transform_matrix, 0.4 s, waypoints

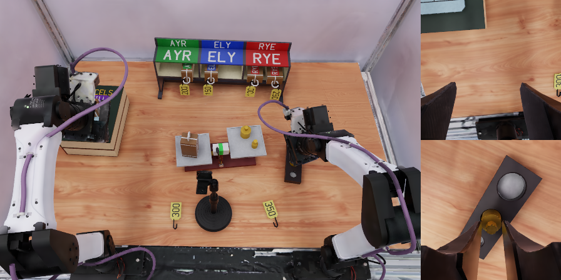R 312 -239 53, 45 18 -88, 38 -93 0, 26. L 268 329 247, 51 -5 -86, -12 -99 -1, 74. Camera -164 16 965, 50 1 -86, 2 -100 0
right matrix: 0.812 0.376 0.447 0.312 0.330 -0.927 0.179 -0.239 0.481 0.002 -0.877 0.053; gripper: 0.026
left matrix: 0.855 -0.116 0.506 0.268 -0.102 -0.993 -0.054 0.329 0.509 -0.006 -0.861 0.247; gripper: 0.074

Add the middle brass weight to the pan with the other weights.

right matrix: 0.809 0.371 0.456 0.314 0.326 -0.929 0.178 -0.238 0.489 0.005 -0.872 0.058; gripper: 0.000
left matrix: 0.855 -0.115 0.505 0.268 -0.102 -0.993 -0.054 0.329 0.508 -0.006 -0.861 0.247
